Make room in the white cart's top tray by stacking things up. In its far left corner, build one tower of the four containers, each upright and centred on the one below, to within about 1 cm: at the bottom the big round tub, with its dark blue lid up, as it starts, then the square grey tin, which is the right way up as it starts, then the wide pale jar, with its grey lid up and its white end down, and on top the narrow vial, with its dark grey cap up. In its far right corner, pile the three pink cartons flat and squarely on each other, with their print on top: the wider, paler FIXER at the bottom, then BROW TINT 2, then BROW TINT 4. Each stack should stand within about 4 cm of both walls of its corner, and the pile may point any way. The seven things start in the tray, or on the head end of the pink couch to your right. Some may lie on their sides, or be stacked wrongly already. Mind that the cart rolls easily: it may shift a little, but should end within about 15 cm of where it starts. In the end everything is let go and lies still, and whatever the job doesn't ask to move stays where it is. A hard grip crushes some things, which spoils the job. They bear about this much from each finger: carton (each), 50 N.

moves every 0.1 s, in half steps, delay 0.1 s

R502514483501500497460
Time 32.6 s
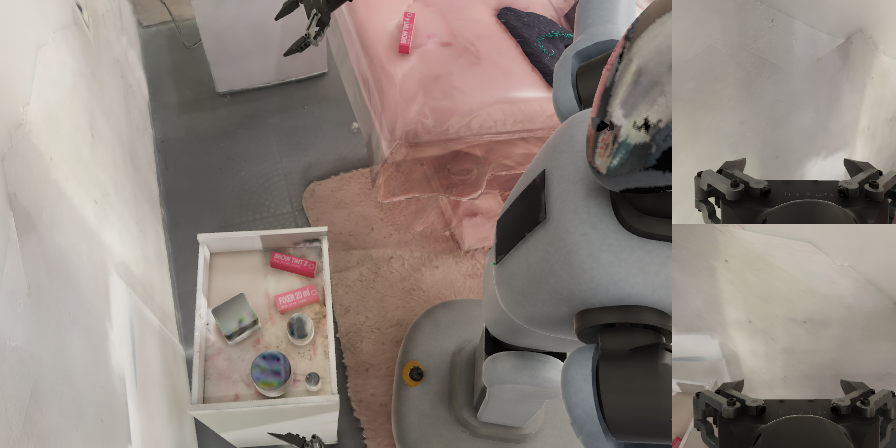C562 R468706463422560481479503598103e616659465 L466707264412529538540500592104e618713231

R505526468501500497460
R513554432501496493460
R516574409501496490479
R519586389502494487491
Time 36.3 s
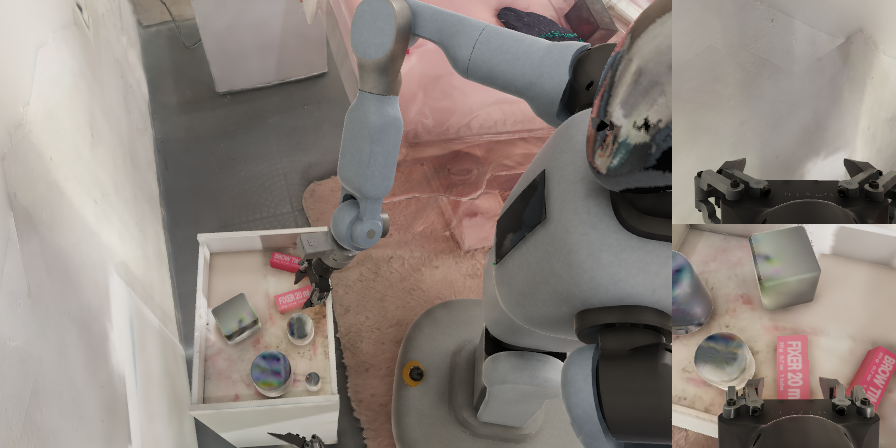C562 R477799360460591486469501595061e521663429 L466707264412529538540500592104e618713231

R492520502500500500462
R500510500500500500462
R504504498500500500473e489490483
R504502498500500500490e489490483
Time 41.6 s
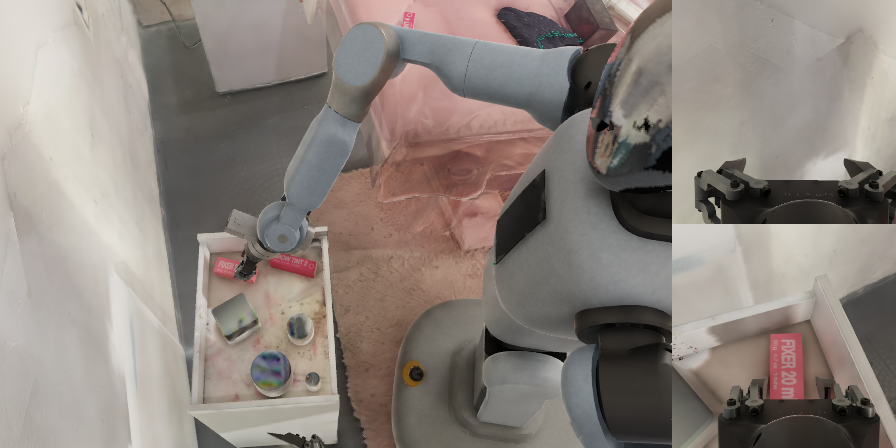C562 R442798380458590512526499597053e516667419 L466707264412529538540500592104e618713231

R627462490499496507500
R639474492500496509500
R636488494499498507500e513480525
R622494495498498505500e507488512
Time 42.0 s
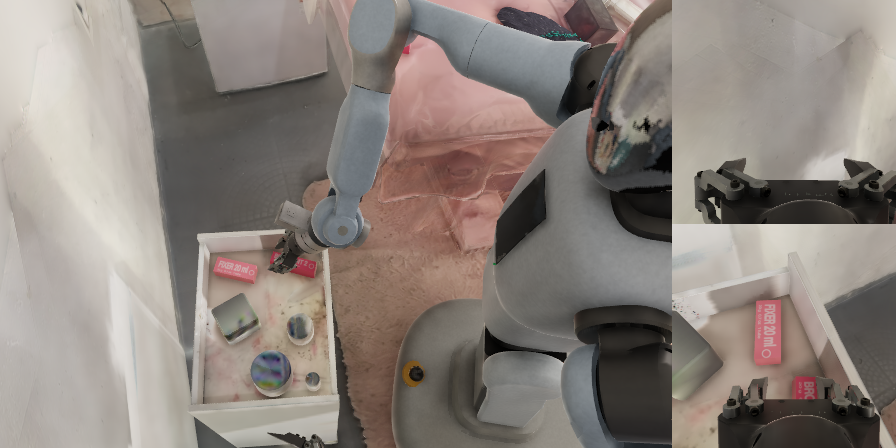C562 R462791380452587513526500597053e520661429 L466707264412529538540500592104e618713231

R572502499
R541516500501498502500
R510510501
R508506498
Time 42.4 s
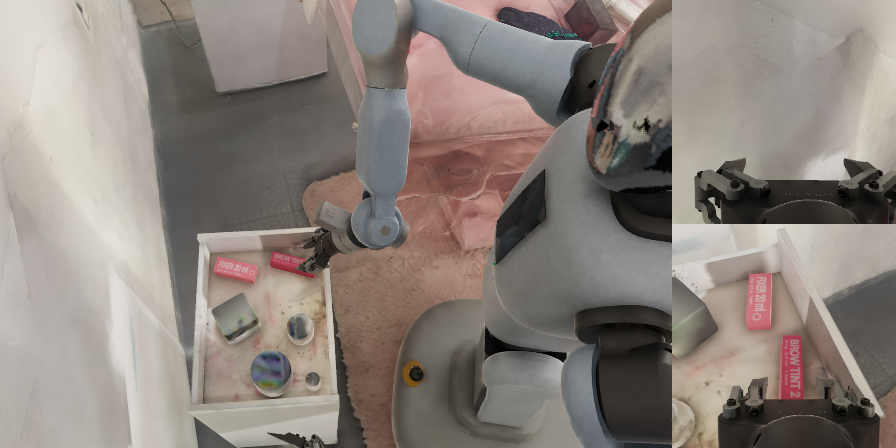C562 R479792381448585513525501597053e521660430 L466707264412529538540500592104e618713231

hold
R498498496
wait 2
R491512500
R481526503
R474540507
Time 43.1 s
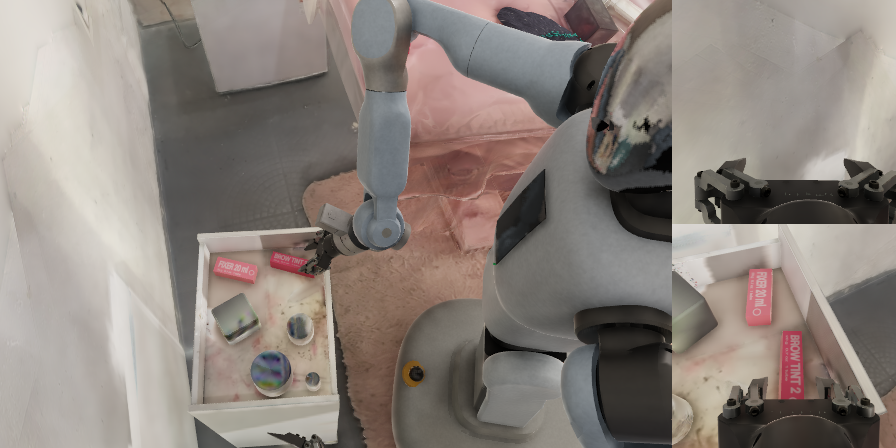C562 R478794381448585513525501597053e521662429 L466707264412529538540500592104e618713231

R470548507
R474540507
R481528508
R489514506499502498467e490498485
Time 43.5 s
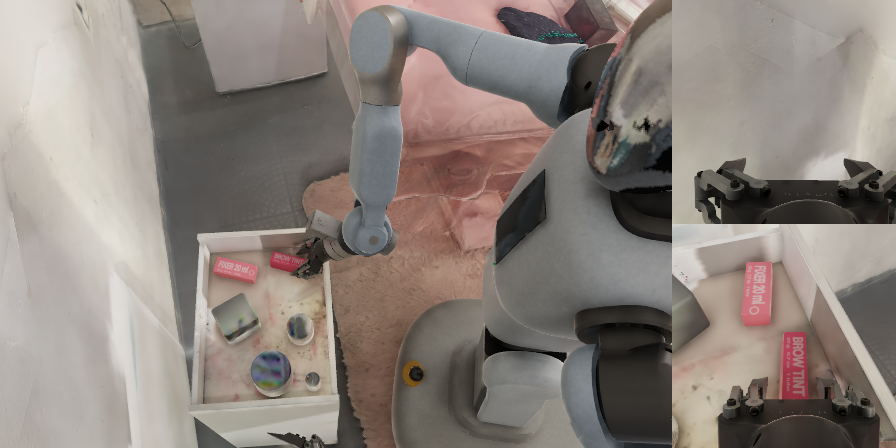C562 R473802382448585513525501597053e520667427 L466707264412529538540500592104e618713231

R496506502499502498467e490490485
R493498504501500502477
R497500504501500502492
R497500504500500500492
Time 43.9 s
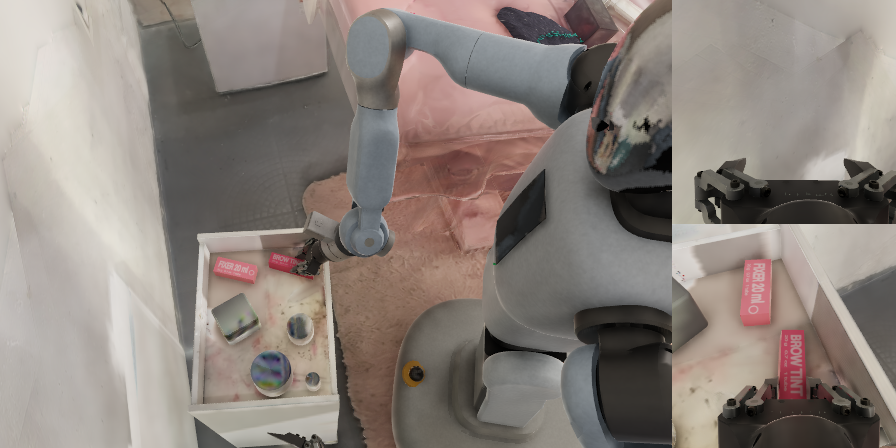C562 R473803382449585513525501597028e519667425 L466707264412529538540500592104e618713231

R498500501500500500492
hold
hold
R499480503
R499462503
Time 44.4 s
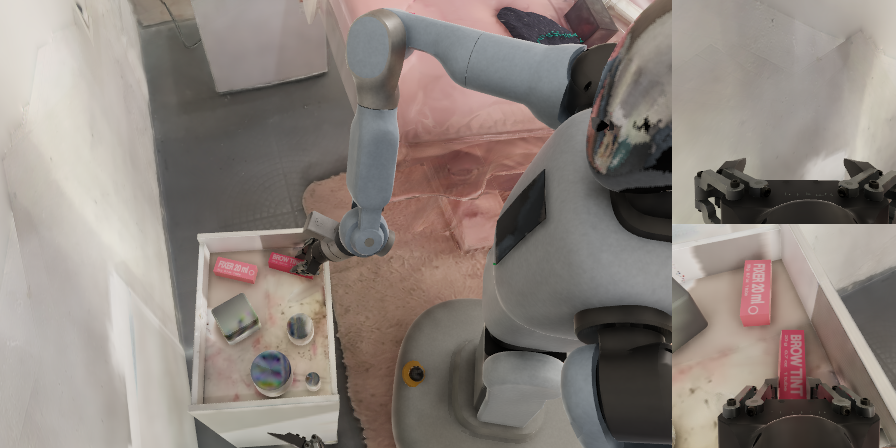C562 R472803382449585513525501597028e519666425 L466707264412529538540500592104e618713231

R473440496
R447430490
R396444484496500502490
R369472485495498503490
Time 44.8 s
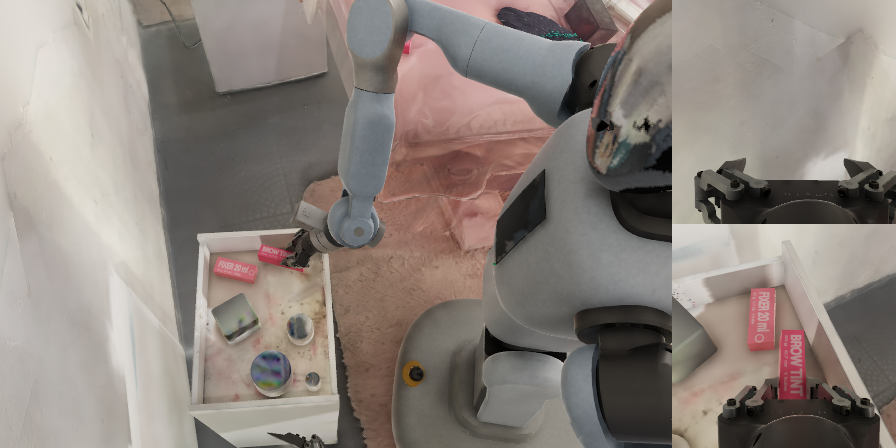C562 R465792381450585512525501597028e518659426 L466707264412529538540500592104e618713231

R373490492
R389498497
R428512494
R458520498
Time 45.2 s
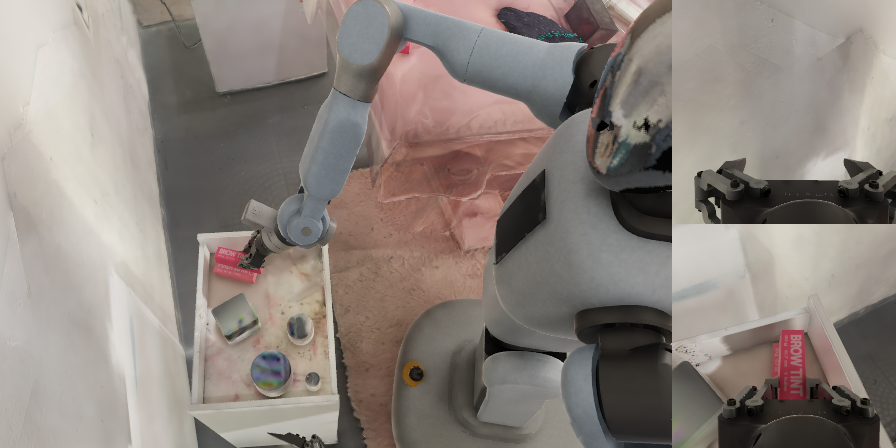C562 R442790379448585510524503597028e515659421 L466707264412529538540500592104e618713231

R486518499
R496508497
hold
R502502495
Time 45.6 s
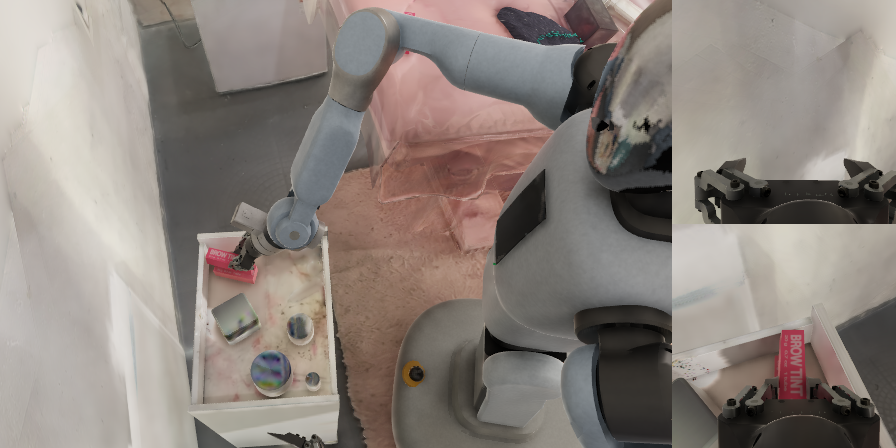C562 R438792379448585511525502597028e514661418 L466707264412529538540500592104e618713231

R503502494
R503502496
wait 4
R504510500497500499490
R509522500
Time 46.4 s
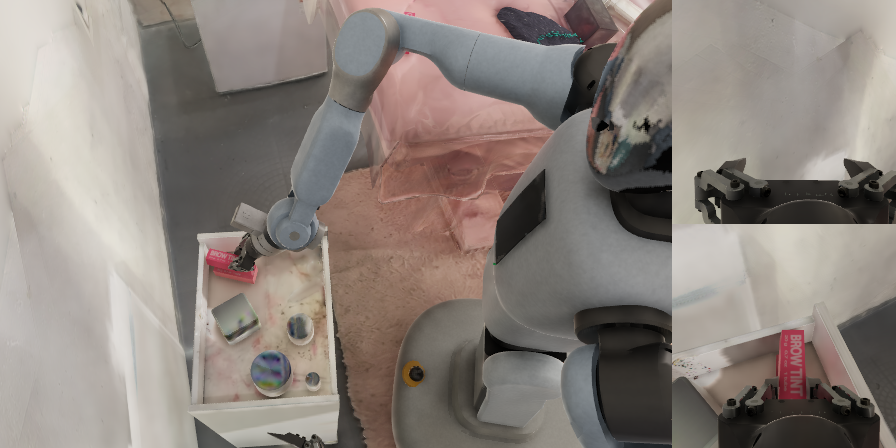C562 R438792378448585510524503597028e514662418 L466707264412529538540500592104e618713231

R507524505
R501520506
R496510505501500502515
R498504505501500502515
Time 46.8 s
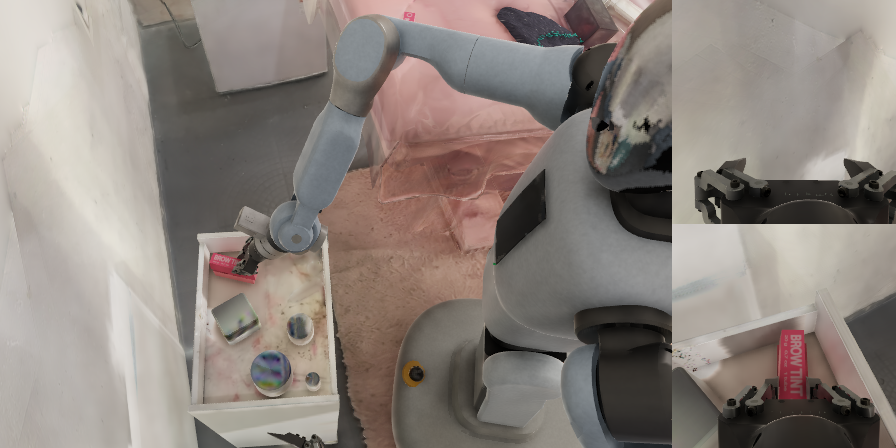C562 R440796378449585509525505597029e515665418 L466707264412529538540500592104e618713231

R498502505501500502511
R498502505
R501502506
R499500507
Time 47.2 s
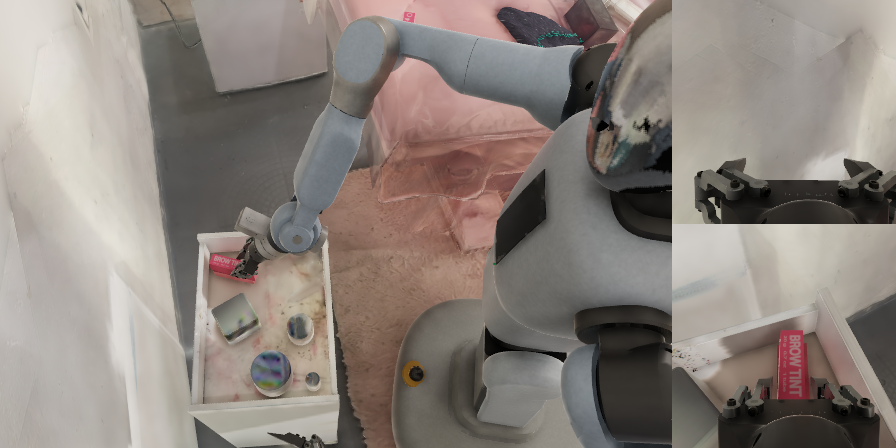C562 R440797378448585509525505597041e515665418 L466707264412529538540500592104e618713231

hold
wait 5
R510482497
R520466496
R535428490499504498500
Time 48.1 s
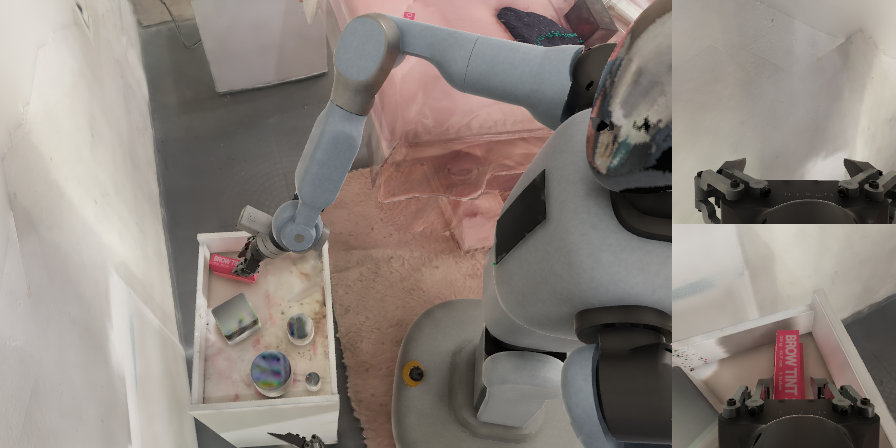C562 R441795379448585510525504597041e515663420 L466707264412529538540500592104e618713231

R548402488499510498500
R557400517498518501508
R569414551497522499508e549452578
R580430579498526496506e565464590
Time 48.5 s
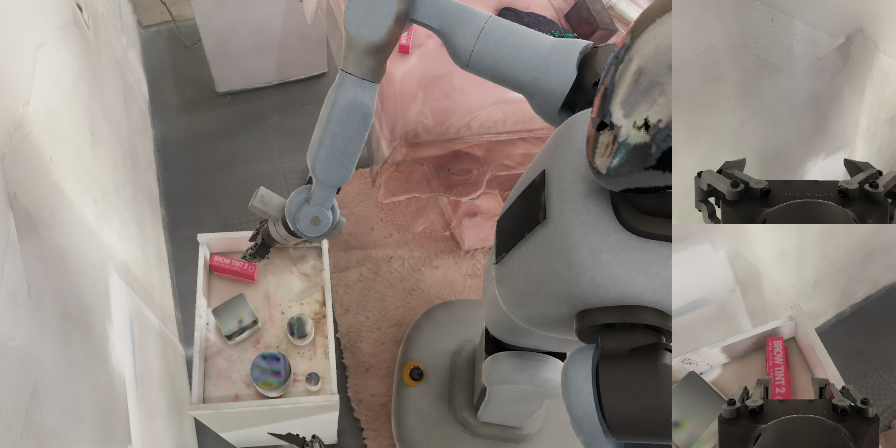C562 R450777383449585516535504594045e519651428 L466707264412529538540500592104e618713231

R579434578497528499500
R581436577497528499500
R583438582497530499500
R584440587499532498500e587482571
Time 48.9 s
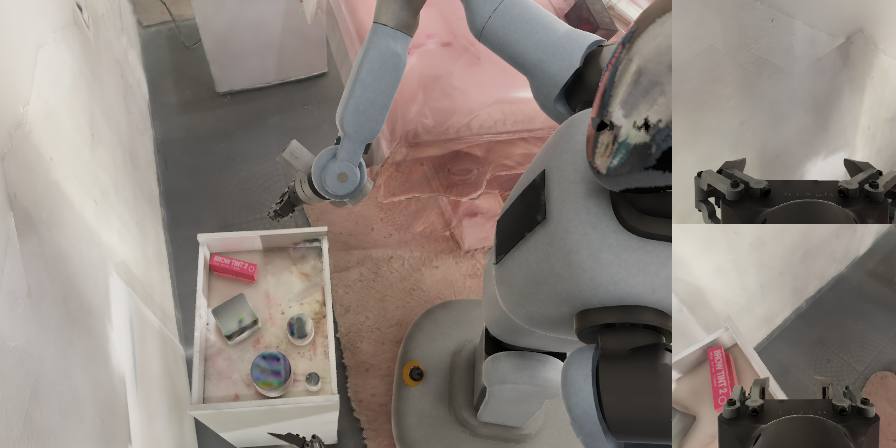C562 R466764402454585526555504583049e533644444 L466707264412529538540500592104e618713231

R583442585499534498500e595492569
R579440582498536501500
R576436581498536501500
R578438585497536499500
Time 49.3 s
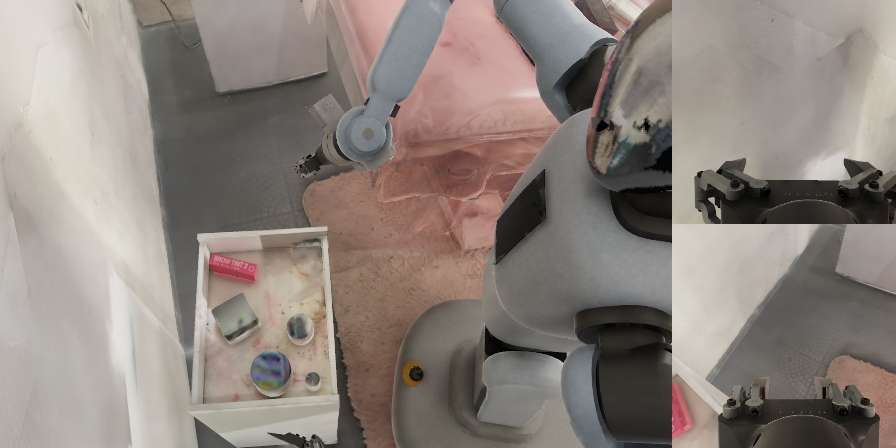C562 R484752422463585537575504566049e553640458 L466707264412529538540500592104e618713231

R577440588498536501500
R578440589500536500500
R577440588500536500500
R575440587498536501500
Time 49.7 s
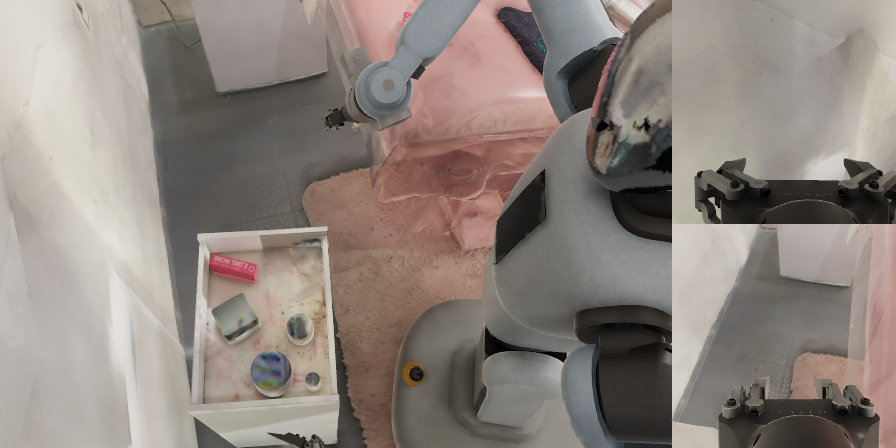C562 R501739441476586545590503543049e576639466 L466707264412529538540500592104e618713231

R576440589498536501500
R574440590498536501500
R574440590498534501500
R583432603499536503500e594402472
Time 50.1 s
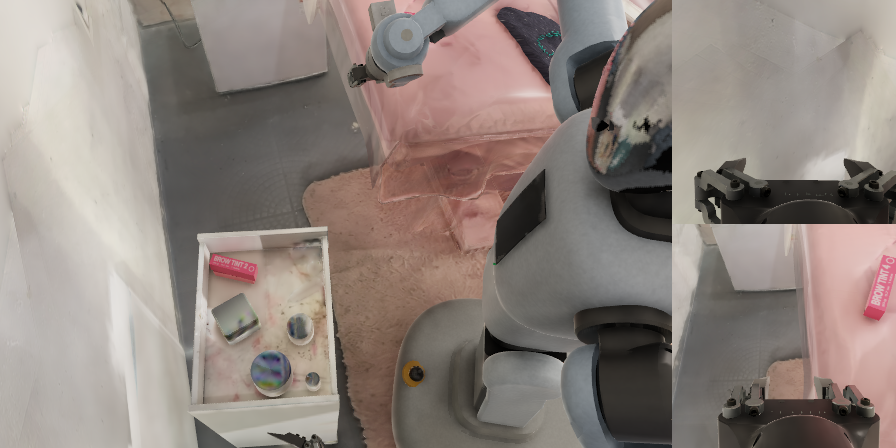C562 R515729458487586549598503521049e598640468 L466707264412529538540500592104e618713231

R599426624499544503500e603368455
R620424658502552504500e621370443
R634434675500554504500e636416444
R615476661498548505500e607464462
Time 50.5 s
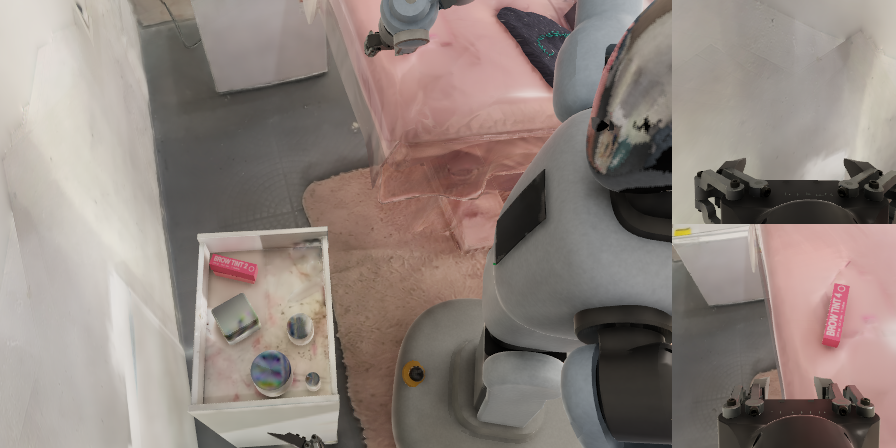C562 R527721474496586551600501505049e608626463 L466707264412529538540500592104e618713231

R584518629498538505500e561500483
R538536570498520501500
R507536530500510500500
R500520513
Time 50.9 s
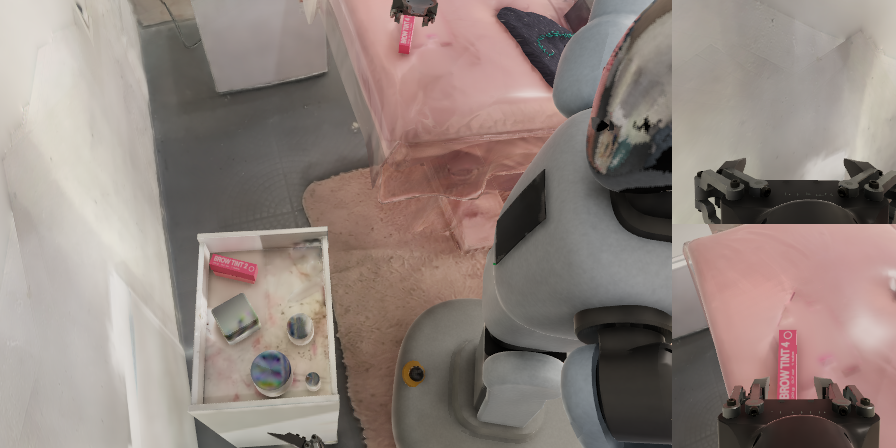C562 R540723495505586550599504483049e619623460 L466707264412529538540500592104e618713231

R505510504
hold
hold
hold
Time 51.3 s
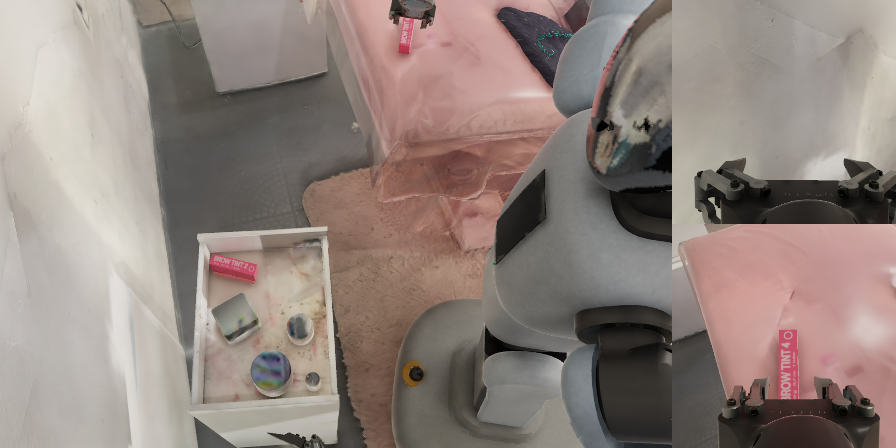C562 R541725496506586550598504482049e618625461 L466707264412529538540500592104e618713231

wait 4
R500516509
R500532521
R503550530498500501500
R503556535e497536511
R506546528e499538510
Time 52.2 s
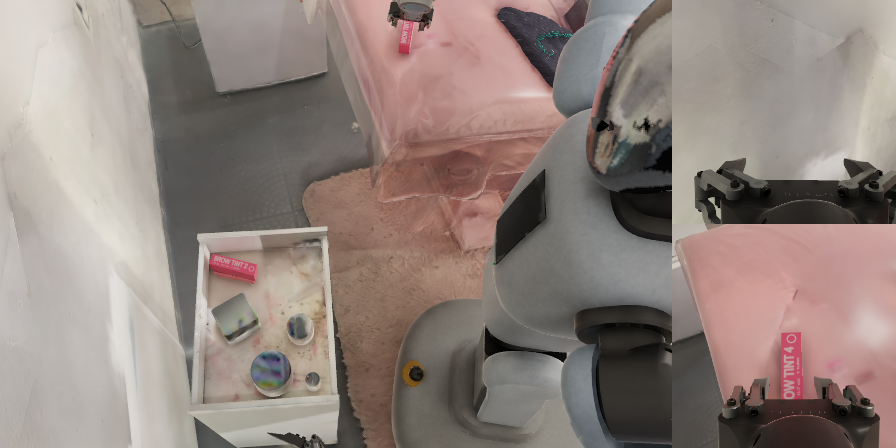C562 R541733501505586550598504482049e617627462 L466707264412529538540500592104e618713231

R498530517
R497512511501500502468
R499504503500500500468
R497500499500500500478
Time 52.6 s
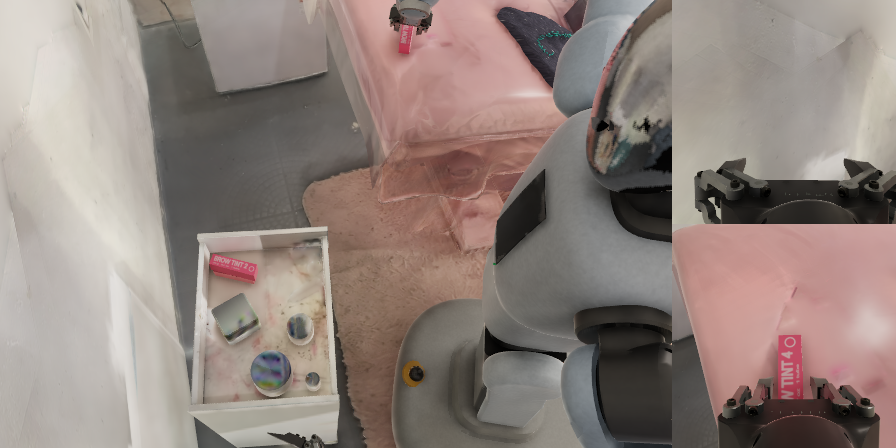C562 R541738504505586550598504482033e617632463 L466707264412529538540500592104e618713231

R497500499500500500492e504510503
R497500499500500500492
R497500499498500501492
hold
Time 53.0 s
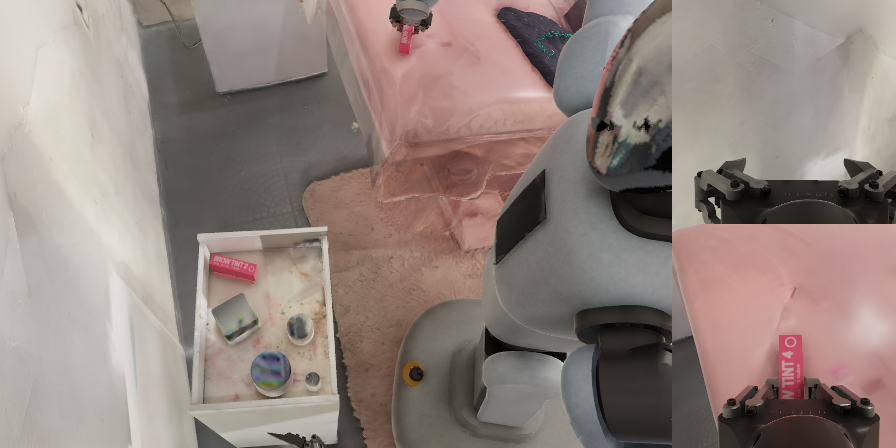C562 R541738504506586550598504481026e617632463 L466707264412529538540500592104e618713231

R497482499
R497462499
R486434487501494502490
R473416471500486500490
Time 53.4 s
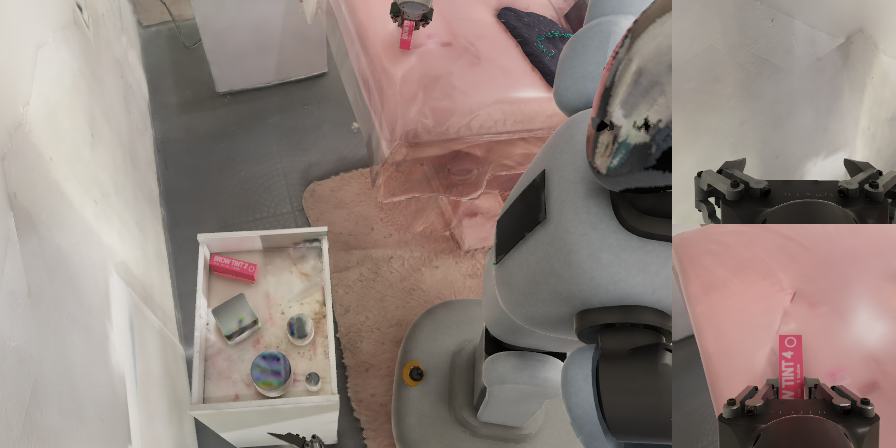C562 R541733504506587550598504482026e618632463 L466707264412529538540500592104e618713231

R443446433500478500490
R418484404502474499490
R409524383499470498490
R412538389499468498490
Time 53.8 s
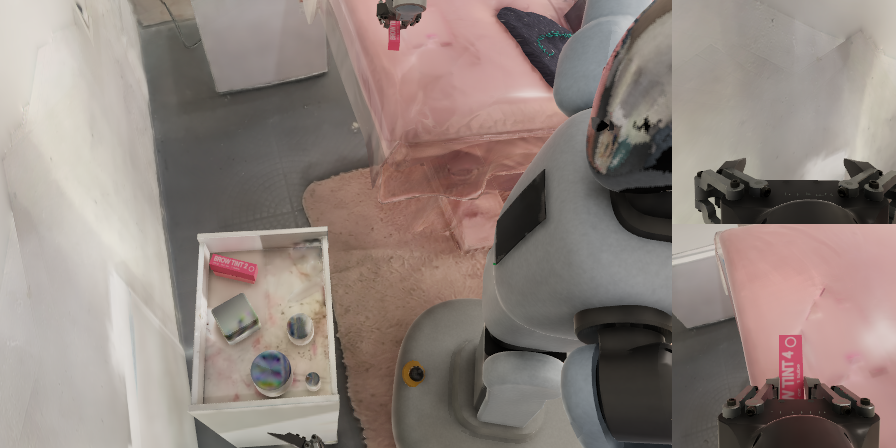C562 R529725490499586551600503497026e615637464 L466707264412529538540500592104e618713231

R416546391499466498490
R416548391499464498490
R417548393500464496490
R415544394502464495490
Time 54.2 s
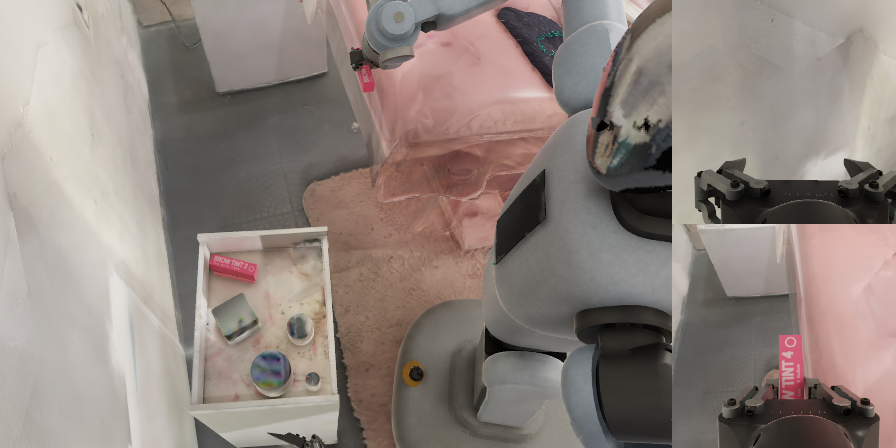C562 R512735468487587548598502522025e602655468 L466707264412529538540500592104e618713231

R400540393505460497490e383528498
R404542391504458498490
R417544402504460498490
R417546402504460498490
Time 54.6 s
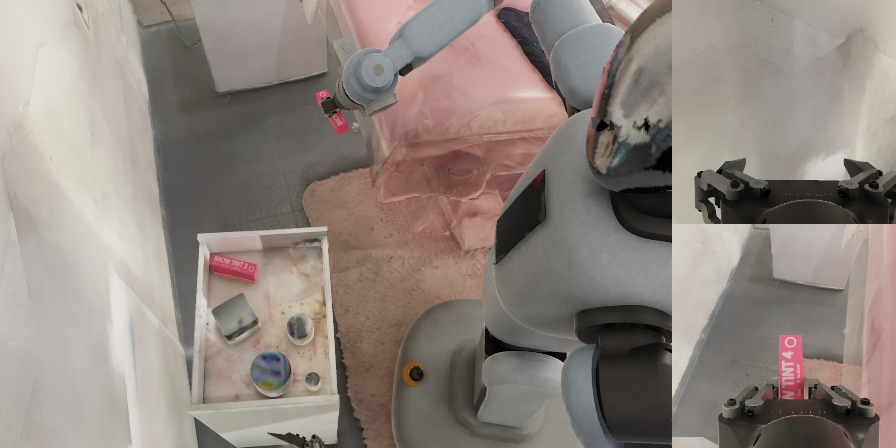C562 R493744446475586545588500548025e581662467 L466707264412529538540500592104e618713231

R420550400503462496490
R420550403504462495490
R419550405505462497490
R419550405504464498490
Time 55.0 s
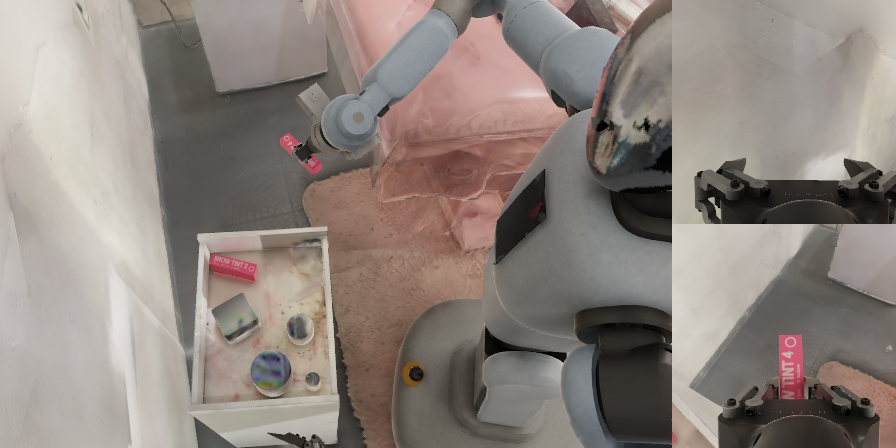C562 R476754425465586538570498571025e562671460 L466707264412529538540500592104e618713231

R421550404504466498490
R419548405504466500490
R420550407504468500490e422522440
R419552410506470499490e423522435
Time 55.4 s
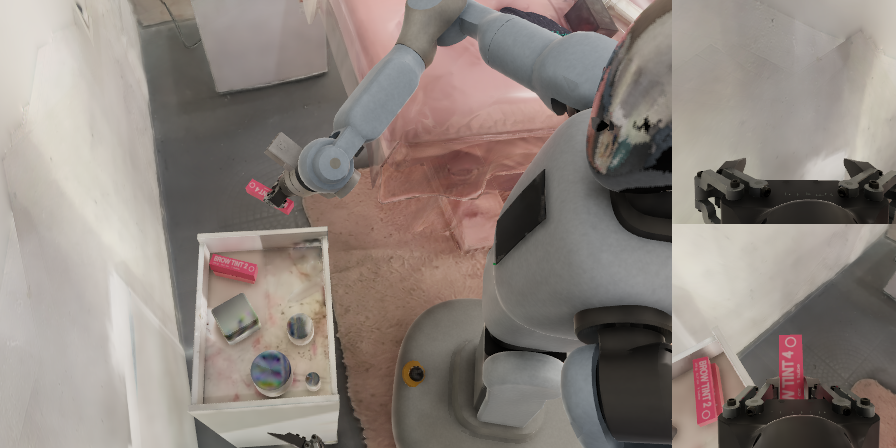C562 R459765403456585528549496587025e546678450 L466707264412529538540500592104e618713231

R415550414506472499490
R417552418504474500490
R435556440505480502490
R451560456504486500490
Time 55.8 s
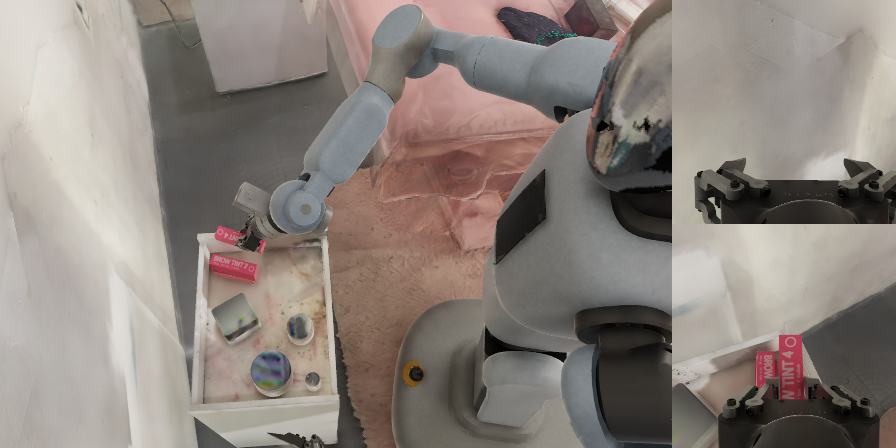C562 R443776383451585520530495595025e533684436 L466707264412529538540500592104e618713231

R474554482504492500490
R488540502e501526481
R497522511e506518494
R499506503
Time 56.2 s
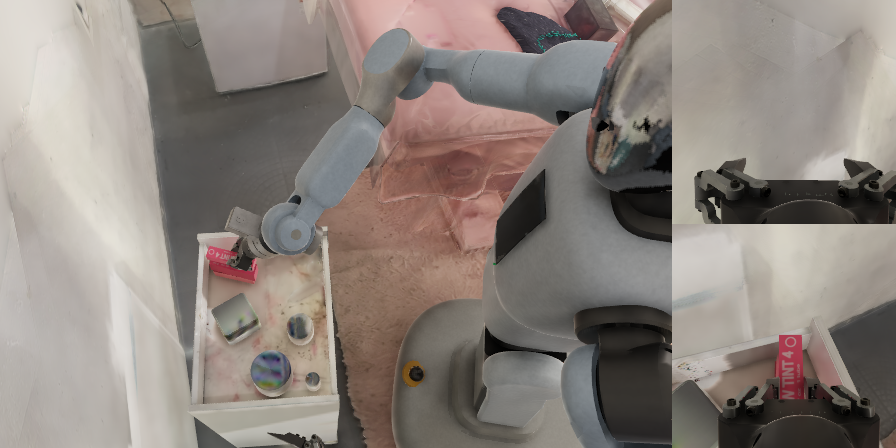C562 R439786379450585519525493597025e530689429 L466707264412529538540500592104e618713231

R493494499
R494494501
R493494504
R493494504
R495494503
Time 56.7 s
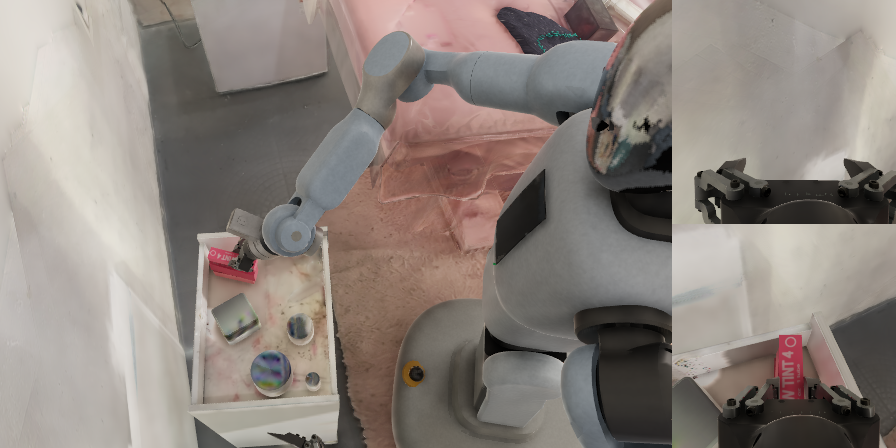C562 R439787378450585519525493597025e530690428 L466707264412529538540500592104e618713231

R498496501
hold
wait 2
R500510500498500496490
R501518502494502494490
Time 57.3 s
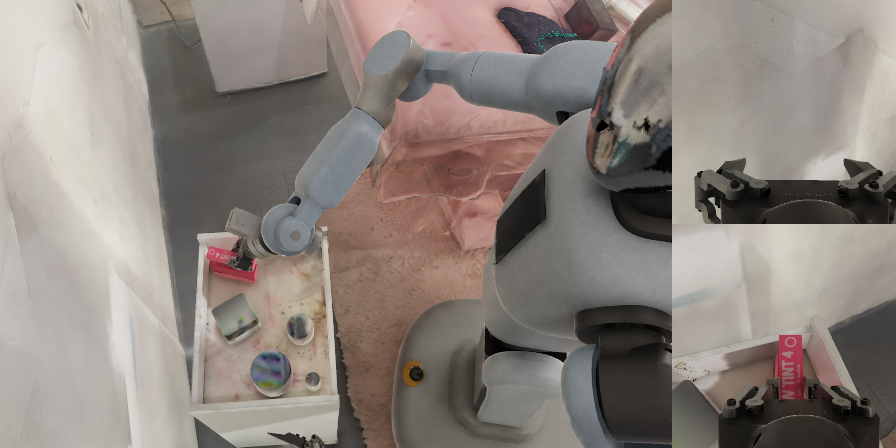C562 R438786379450585519524493597025e530689428 L466707264412529538540500592104e618713231

R500520504495502496490
R500518504
R503514501499502498518
R502508499499502498518
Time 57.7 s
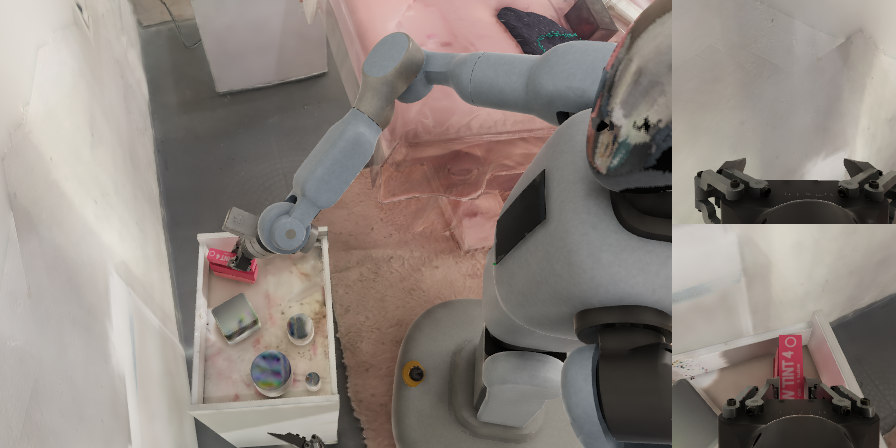C562 R438789379452586517525495597027e530690428 L466707264412529538540500592104e618713231

R502504499500500500513
R503504501
R503504501
R504504500
